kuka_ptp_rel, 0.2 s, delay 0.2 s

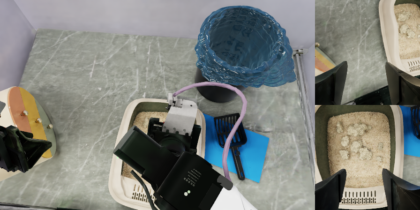R joints 59 99 101 -72 35 57, 252 -30 235, 64 -7 -77, -9 -100 1, 59. L joints 18 56 70 -63 35 15, 229 285 280, 70 -38 -61, -28 -93 25, 59. Camera 156 -5 770, 34 3 -94, 8 -100 0

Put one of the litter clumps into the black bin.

R: GRIP(60.1)
L: PTP_REL {A1 0.34, A2 0.19, A3 0.24, A4 -0.22, A5 0.32, A6 0.36}
L: GRIP(59.9)
